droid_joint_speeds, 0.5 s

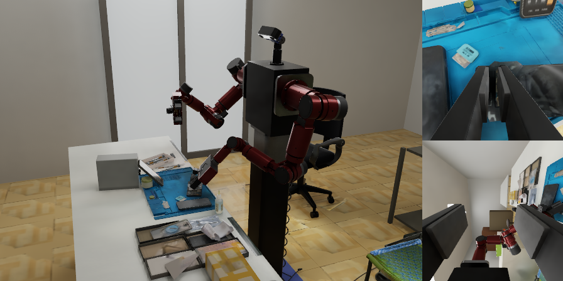R joints 140 -90 64 79 87 -55 -138, 473 -83 336, 21 98 0, 0 0 -100, 56. L joints -97 -98 154 -95 25 76 -44, 464 116 47, 61 -23 -76, -36 -93 0, 9. Camera 953 1673 862, -33 -88 -34, -94 35 0

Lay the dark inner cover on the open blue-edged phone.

[0.00, 0.00, 0.00, 0.00, 0.00, 0.00, 0.00, 0.28, 0.11, -0.08, -0.13, 0.05, 0.07, -0.10, 0.13, 0.69]
